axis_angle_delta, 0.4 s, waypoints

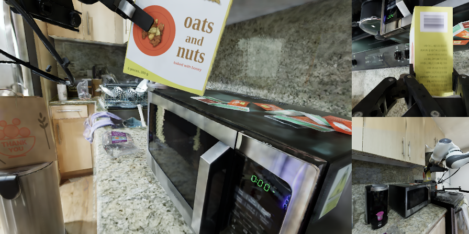R 500 -223 428, 47 -71 -53, 83 56 -1, 45. Camera 315 -465 366, 70 66 -28, 70 -71 7

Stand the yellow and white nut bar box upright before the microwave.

position: -5.1 0.4 -4.3; rotation: -0.37 -0.22 -0.90 11.4; gripper: 0.5
